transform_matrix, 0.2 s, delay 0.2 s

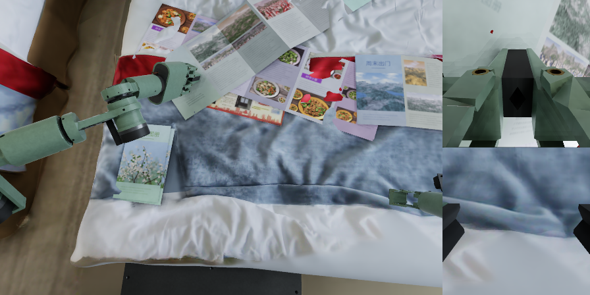R 399 -460 82, 25 -1 -97, -2 -100 1, 75. L 718 76 21, 57 -27 -78, 70 -34 63, 0. Camera 302 -70 734, 27 7 -96, 7 -100 -6
right matrix: 0.968 -0.017 0.249 0.399 -0.014 -1.000 -0.014 -0.460 0.249 0.010 -0.968 0.082; gripper: 0.075
left matrix: 0.433 0.702 0.565 0.718 0.902 -0.336 -0.273 0.076 -0.002 0.628 -0.778 0.021; gripper: 0.000

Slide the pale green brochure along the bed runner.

right matrix: 0.968 -0.017 0.251 0.399 -0.014 -1.000 -0.016 -0.460 0.251 0.012 -0.968 0.082
left matrix: 0.427 0.711 0.558 0.720 0.904 -0.339 -0.260 0.099 0.004 0.616 -0.788 0.019
